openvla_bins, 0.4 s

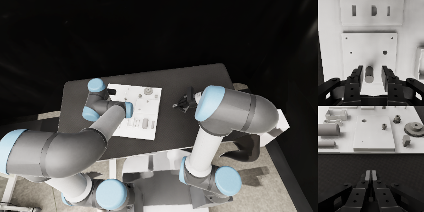R 105 0 1182, -77 24 59, 12 -85 50, 1. L -290 49 1143, 2 51 86, 99 10 -8, 28. Camera 1085, -2 -51 -86

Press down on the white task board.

128 128 128 128 128 128 0 129 127 128 128 128 128 85
